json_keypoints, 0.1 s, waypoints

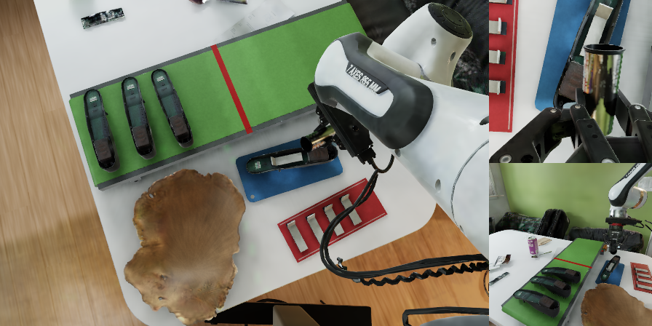R 551 11 107, -17 27 -95, 84 54 0, 33. Camera 298 178 854, 24 0 -97, 5 -100 1
{"arm": {"points": [571.7, -21.4, 220.3, 528.9, -3.5, 106.5, 573.7, 25.5, 106.7]}}

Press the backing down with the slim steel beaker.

{"arm": {"points": [528.0, 28.1, 215.9, 507.6, 73.7, 106.3, 527.4, 77.9, 106.3]}}
